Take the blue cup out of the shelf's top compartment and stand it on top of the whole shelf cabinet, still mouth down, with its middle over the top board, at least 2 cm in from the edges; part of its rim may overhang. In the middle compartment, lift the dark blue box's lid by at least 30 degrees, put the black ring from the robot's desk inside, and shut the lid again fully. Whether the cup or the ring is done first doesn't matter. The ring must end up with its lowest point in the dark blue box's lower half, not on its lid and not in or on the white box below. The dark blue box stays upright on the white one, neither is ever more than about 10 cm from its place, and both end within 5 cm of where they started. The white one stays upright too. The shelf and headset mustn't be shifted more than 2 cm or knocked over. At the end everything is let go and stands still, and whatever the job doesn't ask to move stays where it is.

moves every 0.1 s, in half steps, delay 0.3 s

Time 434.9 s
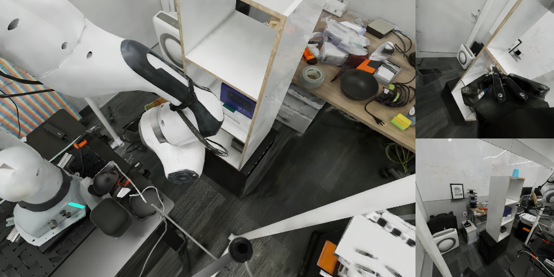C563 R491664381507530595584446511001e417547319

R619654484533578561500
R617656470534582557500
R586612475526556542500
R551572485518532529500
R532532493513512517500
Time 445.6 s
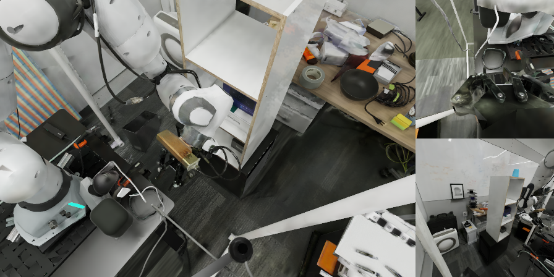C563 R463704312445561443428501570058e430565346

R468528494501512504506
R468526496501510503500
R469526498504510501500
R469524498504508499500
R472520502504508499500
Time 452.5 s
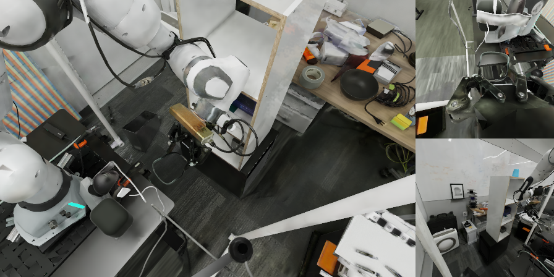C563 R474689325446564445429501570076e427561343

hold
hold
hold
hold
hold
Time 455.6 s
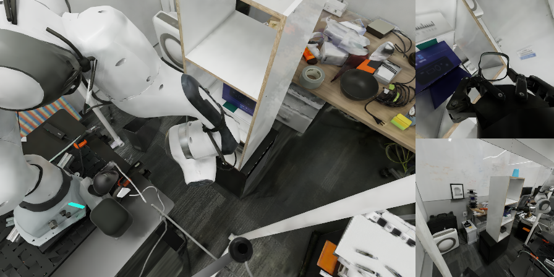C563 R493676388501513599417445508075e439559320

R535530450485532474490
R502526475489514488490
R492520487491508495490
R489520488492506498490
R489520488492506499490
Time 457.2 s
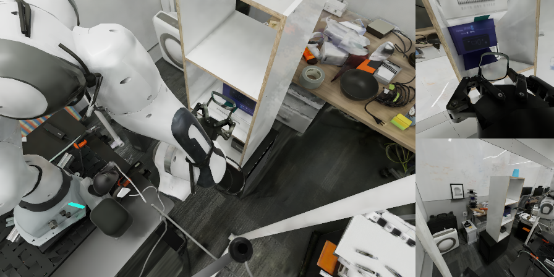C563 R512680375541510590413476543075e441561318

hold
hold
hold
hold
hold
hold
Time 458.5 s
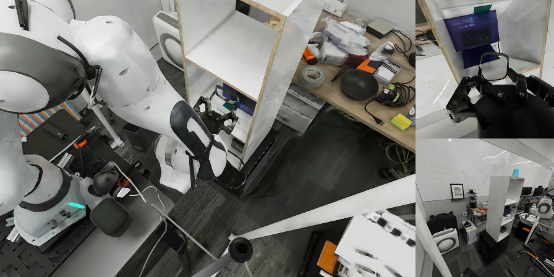C563 R515677380544508589414477545075e440561320

R549538558490502491490
R551548556482502492490
R552554553477502493490
R552556548472500495490
R550558546472500495490e501534561
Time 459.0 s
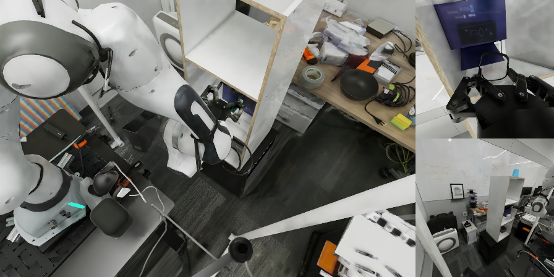C563 R521678391547507588414482548075e441563327

R550558541472500497490e498536565
R545558542471500499490
R534550532479500501490
R533546528482500503490
R534546519484502503490e502536547
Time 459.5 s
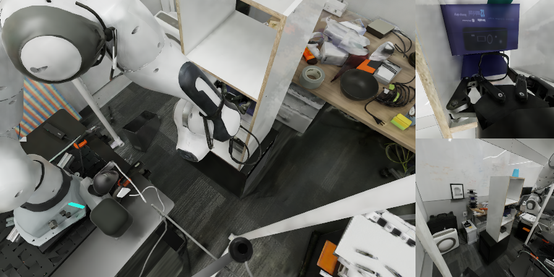C563 R529684399549521585414491551075e439566335

R535546515484502503490e500538551
R529542516487502502490
R524540518489500503490
R522538516489500503490
R525538512489500503490
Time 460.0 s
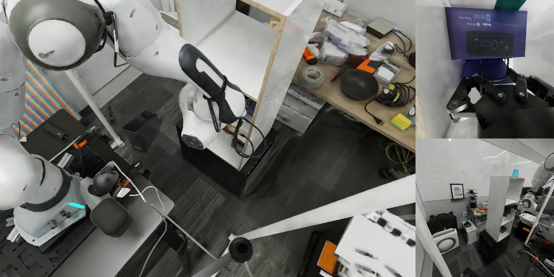C563 R533688403549530582415496553075e437568342

R526536511489500501490e499536542
R525538512489500501490e498538546
R521538513491500503490
R515536513493500502490
R514532509
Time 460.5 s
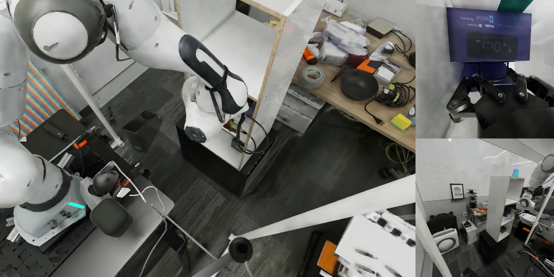C563 R535690405549536579415499553075e436570346

R514528502
R515526500
R513524500
R510522501
R508518502
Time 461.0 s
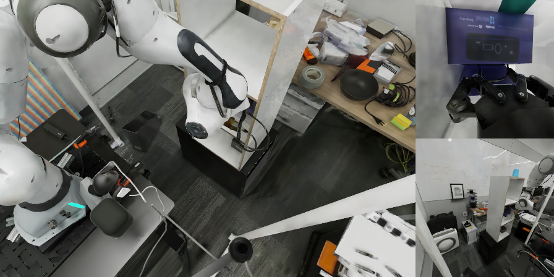C563 R536692407549538578415500553075e435572349

R506510502
hold
R502496501
R501494498
R499494497
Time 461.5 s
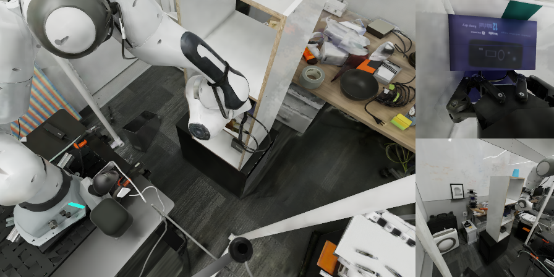C563 R537696407549539578415500553075e436574351

R497496497
R497496497
R497496497
R497496497
R497496497
R496496499
R496496499
R496496501
R496496501
R496496501
R496496501
R496498499
R496498499
hold
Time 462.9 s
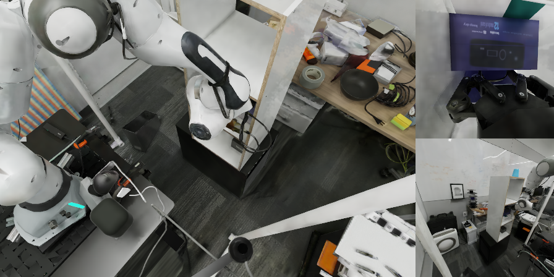C563 R538695407549539578416500553075e436575351

hold
hold
hold
R500500500498498499514
R500500500498498499514
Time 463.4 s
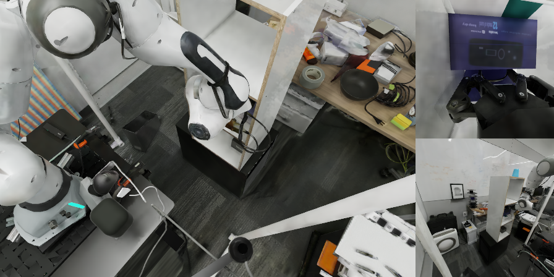C563 R537695407549539578416500554075e436574350

R500500500498498499514
R500502500498498499506
hold
hold
hold
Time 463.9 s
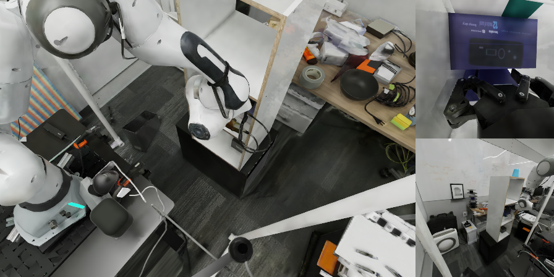C563 R537695407549539578416500554089e436574350

hold
hold
hold
hold
R488484486511500499500
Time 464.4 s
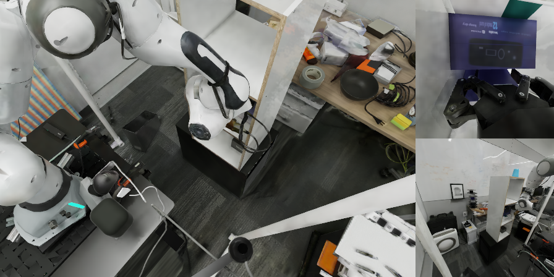C563 R537695407549539578415500553089e436574350

R474468469521500499500
R467456460535498497486
R463448452542500495486
R469446460547500492460e512494481
R473448472551502491470e518510489
R478452482554504490460
R486458485554504490460
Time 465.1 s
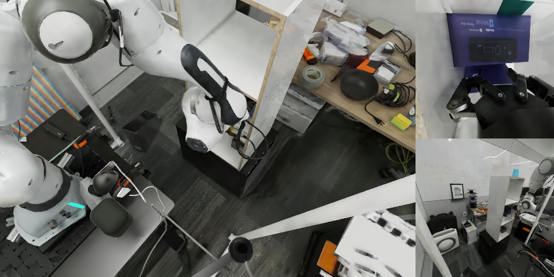C563 R534690402548527584414493551074e438573347

R494468487551504491460
R500472487551504491460
R506474489549502491468
R509472492547502492479
R512474495547500492489
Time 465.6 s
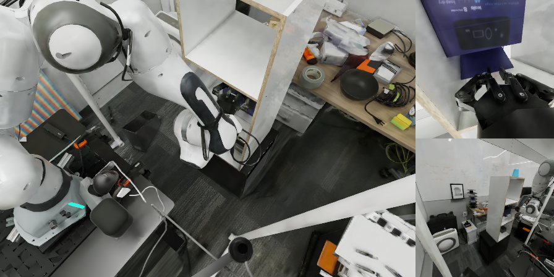C563 R529680399548497587414482547027e442575344

R515472499547498492500
R520476502542498493500e549568486
R523484505540498494500e547566484
R532492512528498497500
R534500519520500498500
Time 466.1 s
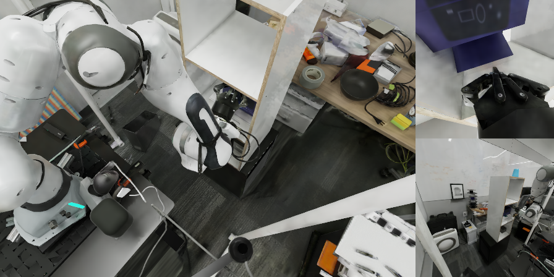C563 R528673399547470583412476541000e449583342

R532508523513498500500
R529514526508500501500e518536497
R524530516498500506500e514524496
R519544506491502510500
R510558495479502512500
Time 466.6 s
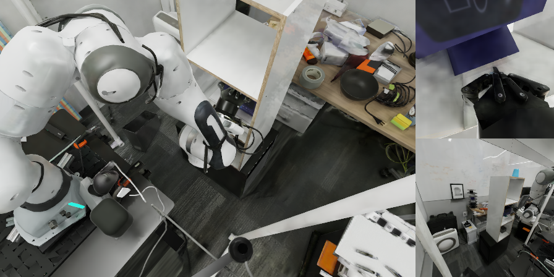C563 R532670403545459579411474537000e454588340

R502562492472502514500
R497560491462500513500
R491552489455500515500
R486548491451500514500
R481540494452500512500
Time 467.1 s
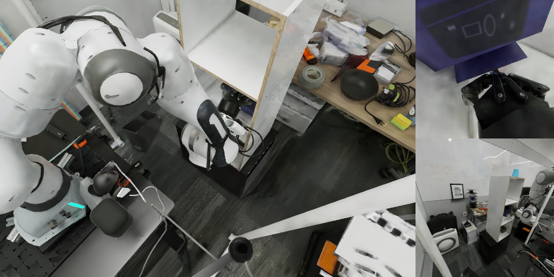C563 R535678404549470582413472541000e454588339

R480528496463500509500
R480524498468500507500
R482526496473500504500
R485528495476500503500
R485526493478500503500
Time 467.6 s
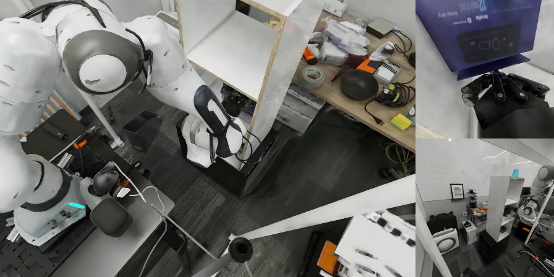C563 R535686403550496586415478548000e449581340

R487524494480500502500e473492531
R489522496483498501500e472496533
R490522499483498501500
R492518499489500503500
R494512500493500502500
